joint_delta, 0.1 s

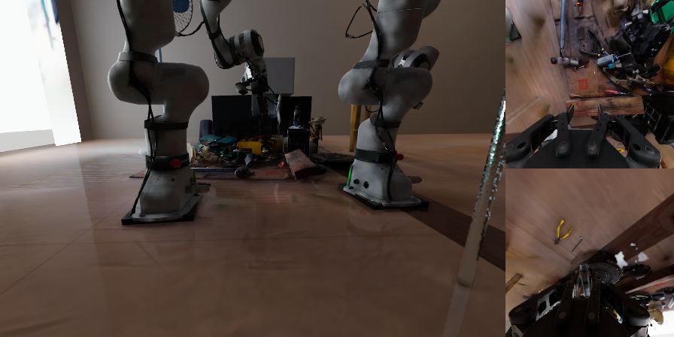R joints -19 -19 -30 -150 23 133 75, 332 -585 190, 33 27 -90, -65 76 -1, 30. L joints 2 -22 -44 -141 -34 124 -95, 302 -19 232, -8 -19 -98, 96 -28 -2, 57. Camera -664 160 245, 97 -12 -23, -12 -99 0

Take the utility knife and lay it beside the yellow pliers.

R505605457570577518476470 L472419560440481463578499
